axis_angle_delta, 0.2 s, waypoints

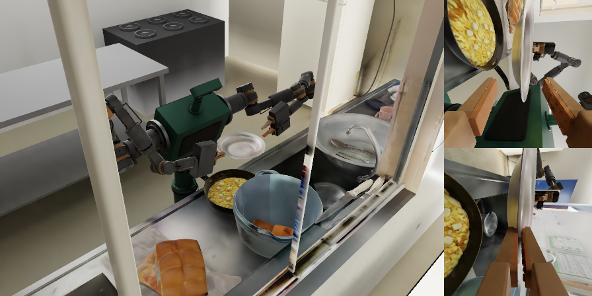R 393 -73 236, 0 97 -24, 0 24 97, 2. L 394 189 242, 0 -97 -23, -1 -23 97, 37. Base. Head 0 50. Camera 1388 -977 1188, -61 56 -56, 67 74 0

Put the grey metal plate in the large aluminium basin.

right position: 0.0 0.0 0.0; rotation: 0.92 0.37 0.11 0.1; gripper: 0.0
left position: -0.1 0.0 0.0; gripper: 3.7
base: 0.0 0.0 0.0
head: 0.0 0.1
